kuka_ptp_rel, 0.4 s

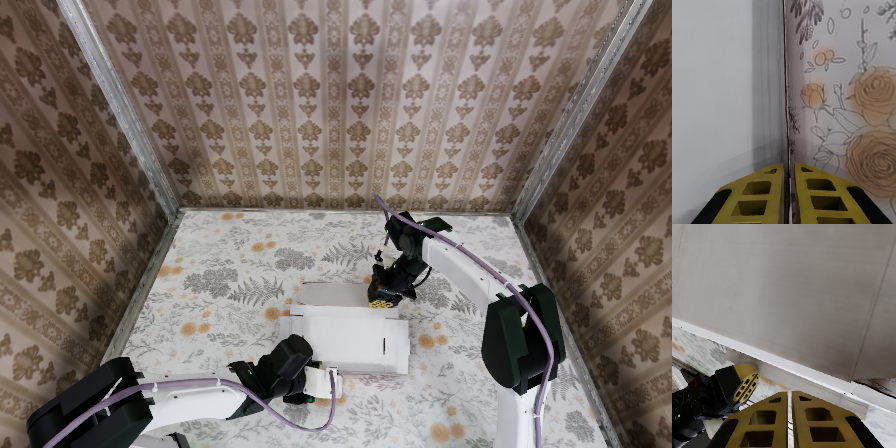R joints 23 116 99 -70 -30 21, 335 -71 129, -15 47 -87, 1 -88 -48, 0. L joints -50 82 26 6 1 48, 207 55 29, 39 -49 -78, -89 1 -45, 1. Camera -81 7 856, 67 2 -74, 3 -100 0

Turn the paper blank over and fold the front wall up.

R: PTP_REL {A1 -0.02, A2 -0.08, A3 -0.27, A4 0.21, A5 -0.01, A6 0.06}
L: GRIP(0.0)
